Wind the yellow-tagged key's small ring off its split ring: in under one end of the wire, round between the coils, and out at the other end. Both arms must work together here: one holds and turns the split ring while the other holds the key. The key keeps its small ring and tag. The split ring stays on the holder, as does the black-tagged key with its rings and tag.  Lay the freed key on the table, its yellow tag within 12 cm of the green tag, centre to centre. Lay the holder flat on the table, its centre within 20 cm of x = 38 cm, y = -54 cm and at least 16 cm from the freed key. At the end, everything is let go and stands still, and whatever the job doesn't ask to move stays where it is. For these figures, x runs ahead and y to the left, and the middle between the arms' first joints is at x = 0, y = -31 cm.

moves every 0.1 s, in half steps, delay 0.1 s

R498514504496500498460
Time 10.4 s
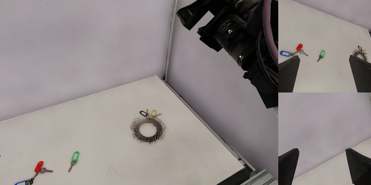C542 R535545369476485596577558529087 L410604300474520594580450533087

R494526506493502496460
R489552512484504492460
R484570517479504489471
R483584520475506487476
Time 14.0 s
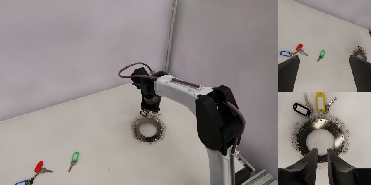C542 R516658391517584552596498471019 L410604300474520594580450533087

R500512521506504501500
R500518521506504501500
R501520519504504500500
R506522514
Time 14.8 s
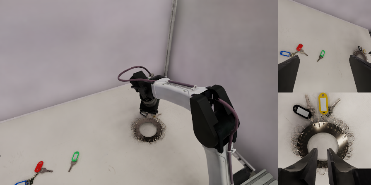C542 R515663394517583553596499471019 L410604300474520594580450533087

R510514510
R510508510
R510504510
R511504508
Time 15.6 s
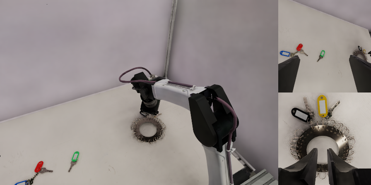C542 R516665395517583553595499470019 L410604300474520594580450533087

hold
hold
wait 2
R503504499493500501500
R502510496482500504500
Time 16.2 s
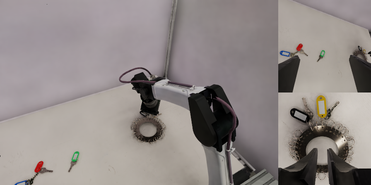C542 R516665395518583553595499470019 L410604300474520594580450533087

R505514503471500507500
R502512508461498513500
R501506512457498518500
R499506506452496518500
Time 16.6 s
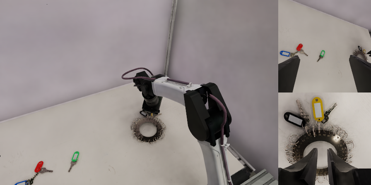C542 R518669399518589542594497467019 L410604300474520594580450533087

R496510498449494518500
R497514489447492519500
R497518489449492518500
R496516491454492519500
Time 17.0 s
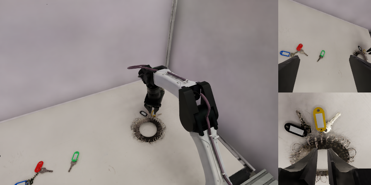C542 R519673405512596525594497466019 L410604300474520594580450533087

R495506484465494515500
R493504478476492512500
R492498477485492508500
R487492486494494508500
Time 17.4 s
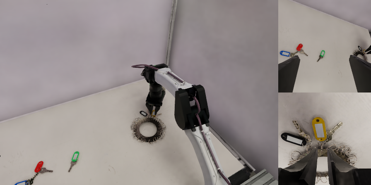C542 R520677406509599514594496466019 L410604300474520594580450533087

R488496493495494509500
R488500493495496509500
R488504493495496509500
R488510493496496507500
R489512492494496506500
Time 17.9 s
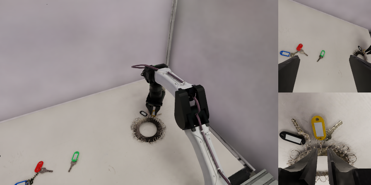C542 R520677407508599514594497467019 L410604300474520594580450533087

R490514490494496506500
R491510491494496506500
R491510491494496508500
R491504491494496506500
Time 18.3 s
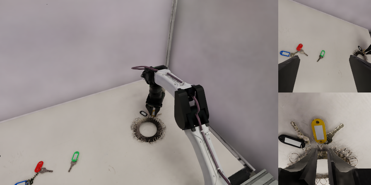C542 R520679407508599514594497467019 L410604300474520594580450533087

R490502490494496506500
R490502488494496508500
R490502488494496508500
R490502488492496507500
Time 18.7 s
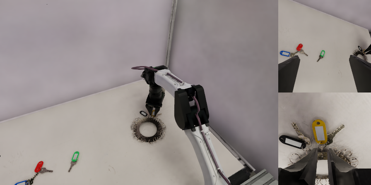C542 R520680407508599514594498467019 L410604300474520594580450533087

R492500489494496506500
R495500493495498504500
R498496495
R500496496
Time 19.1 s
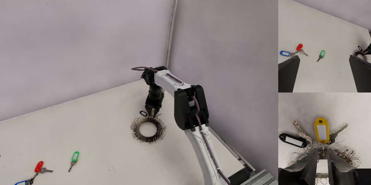C542 R519680406505599512595500469019 L410604300474520594580450533087

R502496496
R504496497
R501496498
R502496501
R502496501
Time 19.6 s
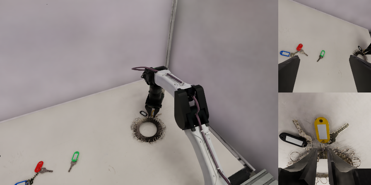C542 R519680406504599512595500469019 L410604300474520594580450533087

R501496503
R501496503
R501496503
R501496503
R501496503
R499496502
R499496502
R499496502
R499496502
R499496502
R499496502
R499494502
R499492502
R499492502503500499494
R499492502503500499494
R499492502503500499490
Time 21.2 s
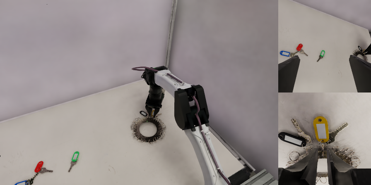C542 R519680405504599511595499468016 L410604300474520594580450533087

R499492502501500498492
R499492502501500498493
R499492502503500499495
R500500500501500498495
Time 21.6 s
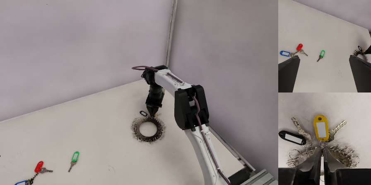C542 R519679405505599512595499468006 L410604300474520594580450533087

R500502500500500500495
R498502499500500500504
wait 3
R494500499500492500500
R488496496500484500500
R476494494500470500500
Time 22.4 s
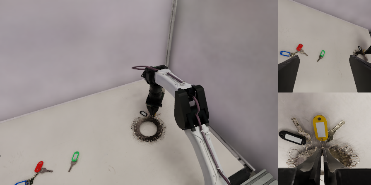C542 R519679405505599512595499469006 L410604300474520594580450533087

R465494493499458502500
R454494489499450502500
R447500485499444502500
R449512477495444502500
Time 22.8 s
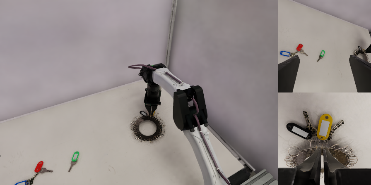C542 R515675406503599516599499487006 L410604300474520594580450533087

R452520475491442500500
R452520475492442502500
R452516475492442502500
R452514470492442502500
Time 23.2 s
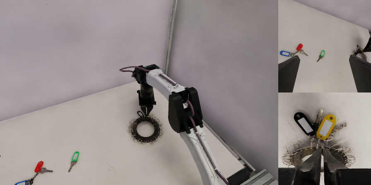C542 R509676403501599516599497512006 L410604300474520594580450533087

R451514469492442502500
R451516469492442502500
R451516469492440502500
R452516467492440502500
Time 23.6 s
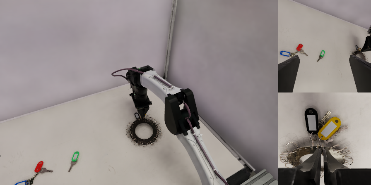C542 R503676400497599515593497537006 L410604300474520594580450533087

R454516467492440502500
R455516465492442502500
R455516465492442502500
R456516463491442504500
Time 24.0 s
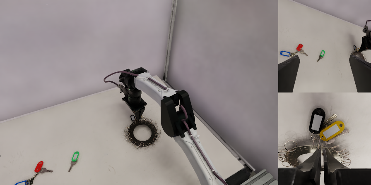C542 R498676397495599514580496560006 L410604300474520594580450533087

R454516462491442504500
R455516460491442504500
R456516459492440502500
R460516456492440502500
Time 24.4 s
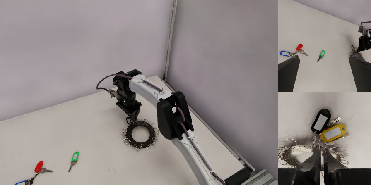C542 R493676393492599512563496578006 L410604300474520594580450533087

R461516454490440502500
R460512456491442504500
R458502460494442506500
R459502458493442505500
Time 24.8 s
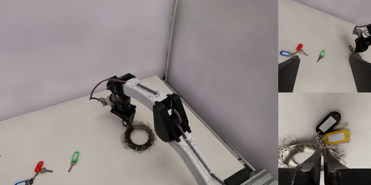C542 R488678388491599507541497591006 L410604300474520594580450533087

R460500456494440506500
R445494446495452509500
R437494430495464509500
R442488440497476510500
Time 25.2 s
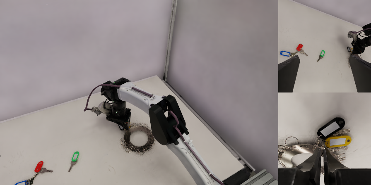C542 R485680383492600504521498598006 L410604300474520594580450533087

R436486432496484512500
R435482431498492512500
R443484436498496512500
R441484423498500512500
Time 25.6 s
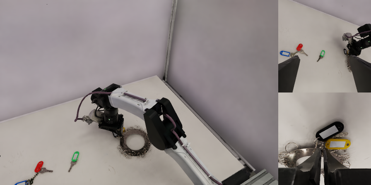C542 R477680373492600503511498599006 L410604300474520594580450533087

R440486416496502512500
R447486424496504512500
R450486419498504512500
R458488412498506512500
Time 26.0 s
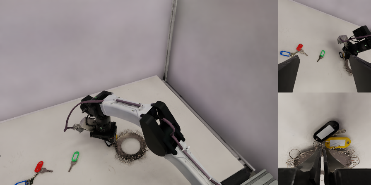C542 R471680363491600503510498599006 L410604300474520594580450533087

R465486420498506512500
R478484418498506512500
R494486418498506512500
R504490428499506511500
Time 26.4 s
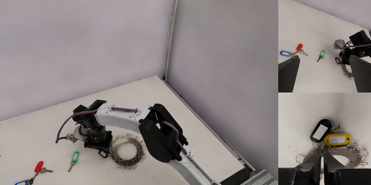C542 R469680349490599503510498599006 L410604300474520594580450533087

R524488438499504511500
R536488449499504511500
R545492458497504510500
R553490476498504508500
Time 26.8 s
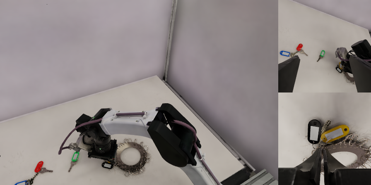C542 R478679340491600502511499599006 L410604300474520594580450533087

R557492494497502510500
R555496502498502508500
R558496526496502507500
R555496550496500507500
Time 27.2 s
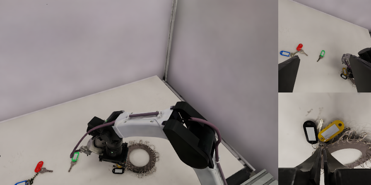C542 R488678339491600503513498599006 L410604300474520594580450533087

R545498551496498507500
R541500551496496507500
R532498542496492507500
R523498537496492507500
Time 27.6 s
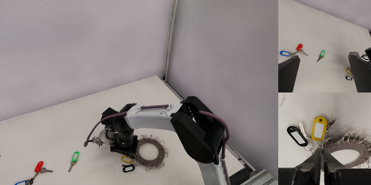C542 R495679347491600503515498599006 L410604300474520594580450533087

R522496532496492507500
R515498524494494506500
R510496519494494508500
R506496514494494508500
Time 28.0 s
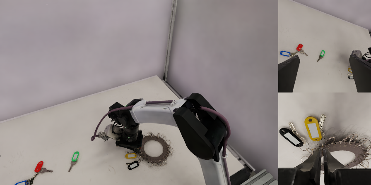C542 R500679353491599504514498599006 L410604300474520594580450533087

R504498514494494506500
R504496514496496507500
R502496513496496507500
R504496514494496506500
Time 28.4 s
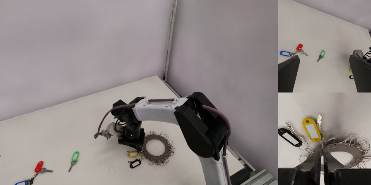C542 R501679356490599503513498599006 L410604300474520594580450533087

R501498512494496506500
R497496505494496506500
R493496501494498506500
R491496500494498506500
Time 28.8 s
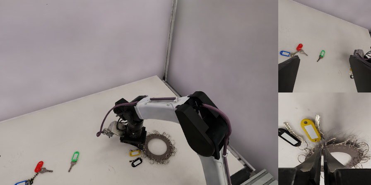C542 R503679357490599503513498599006 L410604300474520594580450533087

R491496500494498506500
R491496500494498506500
R491496500494498506500
R491498500497498505500
R495500497
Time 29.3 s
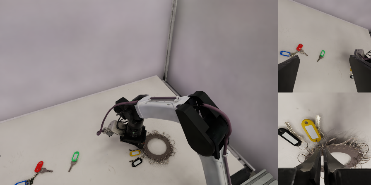C542 R502678357488599502512499599006 L410604300474520594580450533087

R497502496
hold
hold
hold
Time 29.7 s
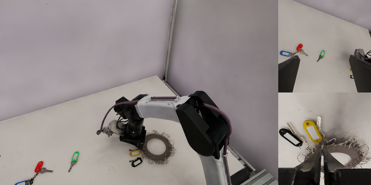C542 R501678357487599501512500599006 L410604300474520594580450533087

hold
hold
hold
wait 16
R496500503502506505500 L508508506501506503460
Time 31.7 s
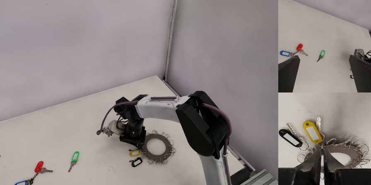C542 R502678357487599501512500599006 L410604300474520594580450533087

R492498507502512513500 L518518514500514504460
R491496509505522521500 L532534526499526511460
R489488512506530531500 L547546536500536516472
R488488514508538536500 L558550544503546520477
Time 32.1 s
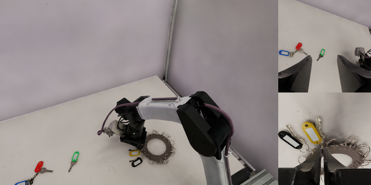C542 R502679357483598504517499599006 L412608302479521596583452529031

R487486516510542537500 L565548548504550522489
R486484518512542538500 L566540546507552524500
R484484517514542537500 L568534547511554526500
R483484518516542538500 L570532544514554525500
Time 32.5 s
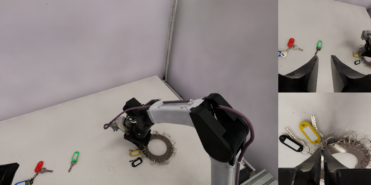C542 R503679357471595513535498594006 L420620309499524597590458511021

R484484521516544538500 L570530544514554525500
R485484524519544537500 L570532544514554525500
R486482526520546535500 L571534542514554525500
R487480529522546535500 L569536541514554525500
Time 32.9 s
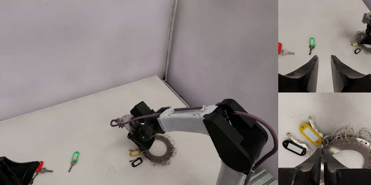C542 R504679356461589525551499586006 L428628316520524595593465489021

R488478532525548534500 L570538539512554524500
R487478529528548533500 L571538538512554524500
R487478529529548531500 L572536536512554524500
R487476529532548529500 L571530538515556524500
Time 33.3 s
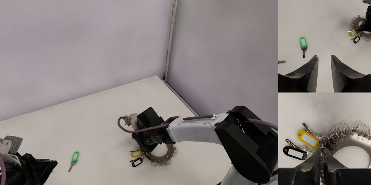C542 R505679356458581540568499574006 L437639322539529587591472468021

R487474529534548529500 L569522541517556523500
R487474529534548529500 L567514545520556522500
R489472530536550530500 L567512545520556522500
R489472528535550528500 L569516541520556522500
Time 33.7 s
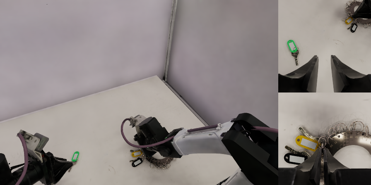C542 R505679356460573555579497562006 L444647327554532577584478450021

R491474525536548526500 L569520541518556521500
R493482517529540522500 L571528538515556519500
R492486511521532520500 L571534533512556520500
R493488512515524515500 L571540529508556520500
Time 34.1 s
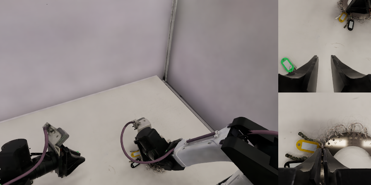C542 R505678356465562571589497546006 L454653335570534563569489429021

R492488514510518512500 L569544523504554518500
R493488517509514509500 L552532509502542513500
R493490517507510508500 L546530502501538512500
R492490514508508506500 L543526496500536509500
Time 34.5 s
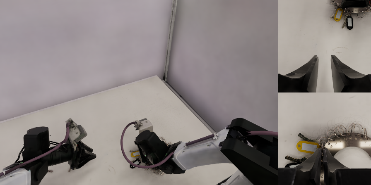C542 R505678356467560573591498542006 L460659340577539551557496418021

R492492514508508506500 L546522502500536509500
R493492512506506506500 L544522498499532506500
R494494511504504505500 L538520493496524503500
R496494507 L532516490496518500500
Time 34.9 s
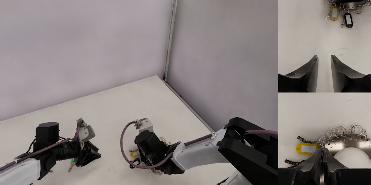C542 R504678357468558575592499540006 L465663343580543541546500411021

R496496503 L532510492496514498500
L532506495496512498500
L533504497497512496500
L531502501499510497500
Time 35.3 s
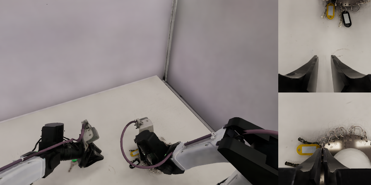C542 R504677358468557576592500539006 L467666343581544538543499410021

L525502500499510497500
L521498500499508497500
L518492500502508496500
L516490500502506496500
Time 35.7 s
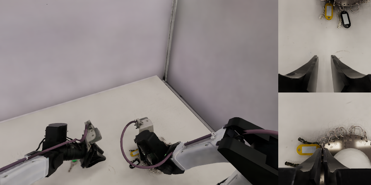C542 R504677358468557576592500539006 L468667343581545537543498410021

L516490500502506496500
L517490498502506496500
L516490500501506498500
L513492498501506498500
L507494499
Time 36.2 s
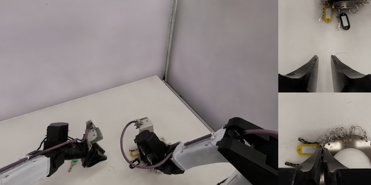C542 R504677358468557576592500539006 L470666344582544537541499409021

L501502494
L499506493
L498506495
L497506496
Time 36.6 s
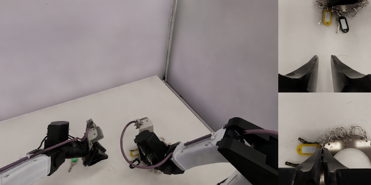C542 R504677358468557576592500539006 L471665344583543536540499408021

L497506496
L496504498
hold
hold
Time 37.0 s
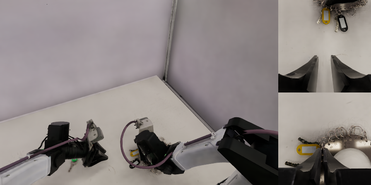C542 R504677358468557576592500539006 L471666343583544535540498408021

hold
L505502507501502498500
L511504513500506496500
L525508525501512494500
L535510532502518492500
